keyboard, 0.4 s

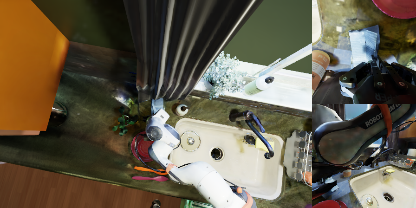R -13 1198 112, -3 95 32, -100 -2 -2, 9. Camera 1249, 0 99 15, 100 0 0

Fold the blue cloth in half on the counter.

> a5 f15 e1 x9
